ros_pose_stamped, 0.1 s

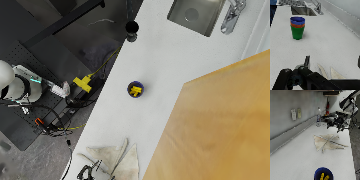R 577 60 168, -1 96 -28, 99 5 14, 88. Camera 480 344 966, -5 5 -100, 74 68 0
pose: {position: {x: 0.5770, y: 0.0600, z: 0.1685}, orientation: {x: -0.519, y: -0.608, z: -0.454, w: 0.393}}
gripper: {position: 0.0880}

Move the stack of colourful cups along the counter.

pose: {position: {x: 0.5339, y: 0.1378, z: 0.1446}, orientation: {x: -0.512, y: -0.641, z: -0.407, w: 0.402}}
gripper: {position: 0.0878}
